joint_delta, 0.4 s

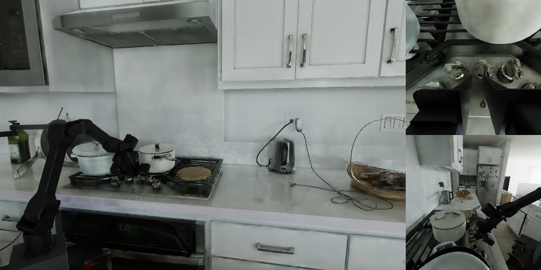R joints 36 114 76 -14 -8 -7, 396 318 53, 42 48 -77, 73 -68 -3, 17. Camera 78 -829 456, 53 83 -17, 84 -54 -1

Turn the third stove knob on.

R483516523495507487503
